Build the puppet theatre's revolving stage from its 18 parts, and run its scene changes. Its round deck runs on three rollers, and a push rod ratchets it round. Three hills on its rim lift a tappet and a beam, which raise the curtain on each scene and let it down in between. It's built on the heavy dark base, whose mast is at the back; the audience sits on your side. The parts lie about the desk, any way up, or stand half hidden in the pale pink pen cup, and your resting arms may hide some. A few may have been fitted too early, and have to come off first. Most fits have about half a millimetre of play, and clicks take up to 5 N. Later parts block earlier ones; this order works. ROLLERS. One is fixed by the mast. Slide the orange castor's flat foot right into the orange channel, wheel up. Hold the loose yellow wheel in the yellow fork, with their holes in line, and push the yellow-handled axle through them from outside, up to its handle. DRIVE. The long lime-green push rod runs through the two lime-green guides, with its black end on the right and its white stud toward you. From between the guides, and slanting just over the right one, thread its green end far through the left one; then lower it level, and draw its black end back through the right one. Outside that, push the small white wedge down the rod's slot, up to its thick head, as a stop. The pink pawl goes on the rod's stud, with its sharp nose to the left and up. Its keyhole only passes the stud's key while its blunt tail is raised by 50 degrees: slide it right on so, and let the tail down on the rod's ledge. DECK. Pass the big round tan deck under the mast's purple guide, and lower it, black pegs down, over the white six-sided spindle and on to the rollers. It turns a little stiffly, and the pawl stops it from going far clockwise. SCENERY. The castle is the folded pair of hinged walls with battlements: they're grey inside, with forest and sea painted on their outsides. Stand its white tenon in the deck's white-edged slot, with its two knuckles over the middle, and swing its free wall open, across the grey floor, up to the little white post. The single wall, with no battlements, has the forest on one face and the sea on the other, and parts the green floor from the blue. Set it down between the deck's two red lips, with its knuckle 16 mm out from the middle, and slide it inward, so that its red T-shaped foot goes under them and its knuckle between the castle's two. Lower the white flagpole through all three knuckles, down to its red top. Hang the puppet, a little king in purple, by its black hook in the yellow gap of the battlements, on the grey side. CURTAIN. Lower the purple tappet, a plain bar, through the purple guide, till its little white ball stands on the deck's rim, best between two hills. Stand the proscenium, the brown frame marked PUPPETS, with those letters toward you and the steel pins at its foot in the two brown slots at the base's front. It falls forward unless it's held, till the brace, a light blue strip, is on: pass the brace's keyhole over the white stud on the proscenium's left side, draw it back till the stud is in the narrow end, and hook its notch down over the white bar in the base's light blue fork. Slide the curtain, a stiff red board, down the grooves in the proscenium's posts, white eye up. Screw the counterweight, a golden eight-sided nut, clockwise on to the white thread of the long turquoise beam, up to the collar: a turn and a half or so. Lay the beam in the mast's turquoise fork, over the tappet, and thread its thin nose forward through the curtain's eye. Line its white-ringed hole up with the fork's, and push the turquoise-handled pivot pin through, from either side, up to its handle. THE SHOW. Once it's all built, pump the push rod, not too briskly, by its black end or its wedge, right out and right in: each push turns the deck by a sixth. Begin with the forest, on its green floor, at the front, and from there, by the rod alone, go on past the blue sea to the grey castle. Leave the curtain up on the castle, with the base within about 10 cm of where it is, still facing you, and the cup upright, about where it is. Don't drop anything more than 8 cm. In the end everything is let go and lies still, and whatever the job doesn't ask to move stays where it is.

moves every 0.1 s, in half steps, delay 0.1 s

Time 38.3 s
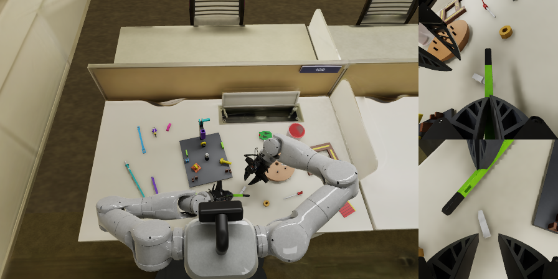C560 R551799363456583467452509587025e618706328 L532801346569563534498549413010e408751312

R493440509484568500500 L502484524526504501490
R475452506486560499500 L506484524526506501490
R456462504488552499500 L508484523526506501490
R458474502490538499500 L507484529526504499490
